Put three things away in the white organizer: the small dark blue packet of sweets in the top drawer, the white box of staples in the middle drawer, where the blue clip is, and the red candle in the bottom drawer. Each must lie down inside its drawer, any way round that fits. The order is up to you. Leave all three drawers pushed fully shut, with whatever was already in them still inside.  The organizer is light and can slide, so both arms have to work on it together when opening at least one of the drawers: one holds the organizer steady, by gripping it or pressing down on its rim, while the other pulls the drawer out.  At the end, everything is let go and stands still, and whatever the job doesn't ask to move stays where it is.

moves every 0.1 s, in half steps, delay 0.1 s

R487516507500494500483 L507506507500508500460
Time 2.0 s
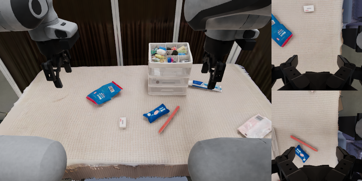C541 R559595368498600497491497400085e553508252 L434593373502600497495498400085e428508256

R474530513500490500483 L515514512500516502460
R444568532500476500483 L533532528502538504460
R418606545500464500500 L549550542501556506472
R397636554498456500500 L560568552501570508488
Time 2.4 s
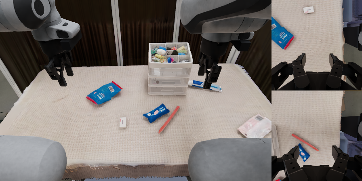C541 R556598370499600500497500400068e554507254 L437594375501600499485500401048e427507258

R386652559496454502500 L564578556499576510500
R384656561494452501500 L563582560499580510500
R386654563494452501500 L563582560499580510500
R392646562494454503500 L561578562501580510500
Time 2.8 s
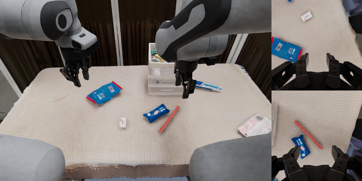C541 R540617378501600502520502402068e554502272 L447603382498600502450501413040e426504269

R396636562494456503500 L563574564503580510500
R410614558494464503500 L563570566503580508500
R425598553496468502500 L564570568505580509500
R447572542496476502500 L564570568505580507500
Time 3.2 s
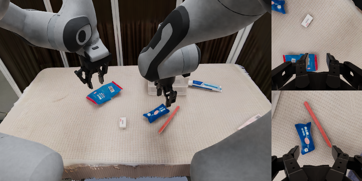C541 R525636385500600501539501408068e551501295 L457613390497600507420501440040e428501283

R464552532498480500500 L564572568505580507500
R483530522500486498500 L561570564503576506500
R492516513500490498500 L555566561503570506500
R497508508500494498500 L546558554503560504500
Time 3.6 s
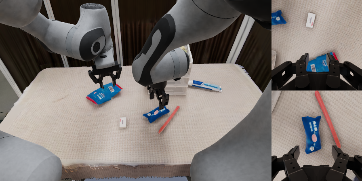C541 R520643389499600500546500411068e548503307 L466621398498599511404502472040e431500294

R497506506500494498500 L537550547503550504500
R500508504500494498500 L524538537502536502500
R500508504500494498500 L515528528502526502500
R498508504 L508518519502516502500
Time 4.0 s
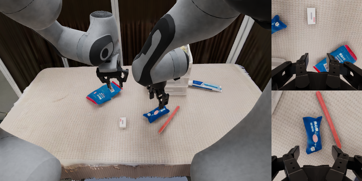C541 R520643390500600500547500412068e548503307 L473628404501599514400501499040e435501305

R498508504 L505512513500510502500
R498508504 L501508508500508502500
R500506502 L501508508500506502500
L499510508
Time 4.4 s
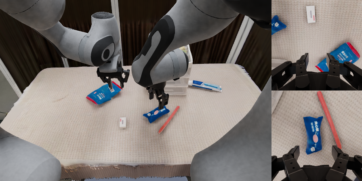C541 R519644390500600500548500412068e548503308 L474629405501599514400500503040e436502307

L499510508
L499510506
L499508506
L500506504
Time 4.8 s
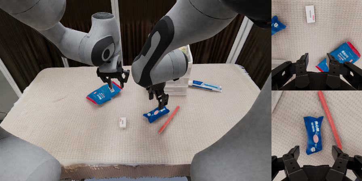C541 R519644390500600500548500413068e548504309 L474629405501599514400500505040e436502308

L500502504
hold
hold
hold
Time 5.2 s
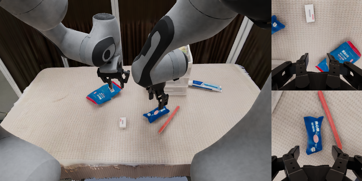C541 R519644390500600500548500413068e548504309 L474630406500599514400500505040e437502309

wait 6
R503512504
R505528509
R509554513500498500500
R509576513
R507574511
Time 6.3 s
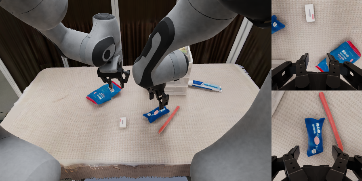C541 R520645391500600501549501413068e548504310 L474630406500599514400500505040e437502309

R503574508
R499564508
R497554510
R497544510
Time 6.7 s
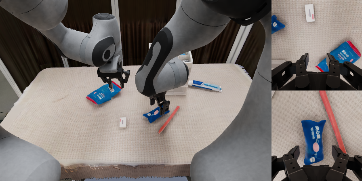C541 R521656391500600500550500413068e547507319 L474630406500599514400500505040e437502309

R495538509
R495534509
R495532507
R495530507
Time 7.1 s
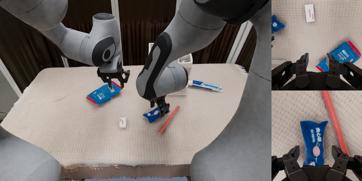C541 R521660392500600500551500414068e546509323 L474630406500599514400500505040e437502309

R493530507
R493532507
R493528507
R493522505
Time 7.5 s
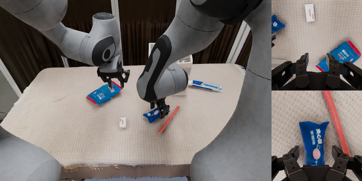C541 R522663392500600500551500414068e546511325 L474630406500599514400500505040e437502309

R493518505 L498502496
R493514505 L498502496
R491512505
R491512505
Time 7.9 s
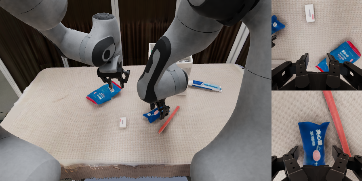C541 R522664392500600500551500414068e546511327 L474630406500599514400500505040e437502308

R493510505
R494510503
R498506502
hold
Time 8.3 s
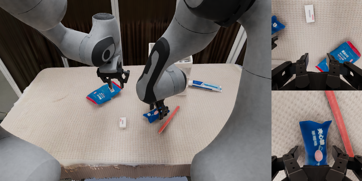C541 R521665392500600500549500413068e545512328 L474630406500599514400500505040e437502308

hold
R502496500
R500496500
R500496498
R500496498
R500496498
R500496498
R500496498
R500496498
R500496498500498500460
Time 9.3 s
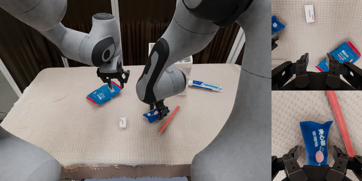C541 R521666393500600500549500413068e545513328 L474630406500599514400500505040e437502308

R500496498500498500460
R500496498500500500460
R500496498500500500460
R500500496498500500460
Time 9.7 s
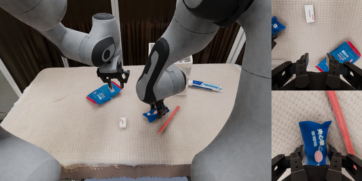C541 R521665393500600500549500413048e545512328 L474630406500599514400500505040e437502308

R501500494498500500460
R501500494498500500460
R501500494
R500500496
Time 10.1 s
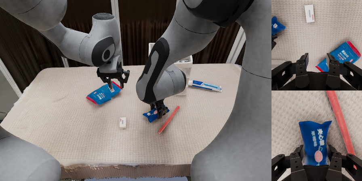C541 R521665393500600500549500413048e545512328 L474630406500599514400500505040e437502308

hold
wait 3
R500484500
R502470500
R502436500
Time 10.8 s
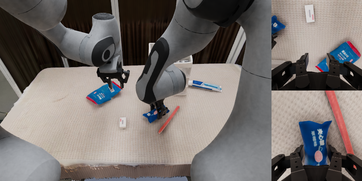C541 R521665392501600499549499413048e545512327 L474630406500599514400500505040e437502308

R502404500
R510396501
R518398502502502502490
R534416502504520502490
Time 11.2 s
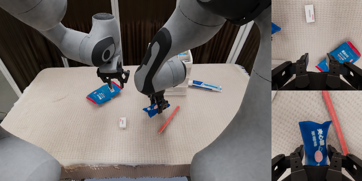C541 R521656393502600499549498413048e546508321 L474630406500599514400500505040e437502308

R546436501502540502490
R566452504502560500490
R582458508502572498490
R593460511502578498490
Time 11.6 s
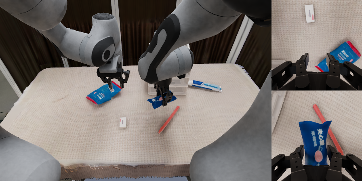C541 R528643395503600500532499405048e550504310 L474630406500599514400500505040e437502308

R599458514502580496490
R601456516500580496490
R601454518501580494490
R600452524501578492490
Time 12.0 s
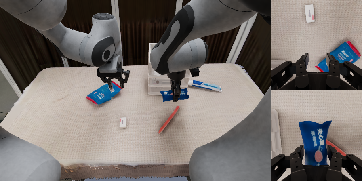C541 R543638396505600499491499400048e552502305 L474630406500599514400500505040e437502308

R599452528499578492490
R599452528499578492490 L516500504504500498500
R601454528497578492490 L531502508506500499500
R601456530497580494490 L573504515514500498500
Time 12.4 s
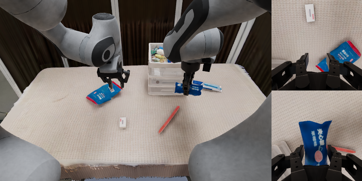C541 R557631398507600495451499413048e555502303 L475630406501599515400500505040e437502308

R601456530497580494490 L608508523520500498500
R603456530497578494490 L642514529524500499500
R601458532495578493490 L659520533525502497500
R601462534495578495490 L668522542525502497500
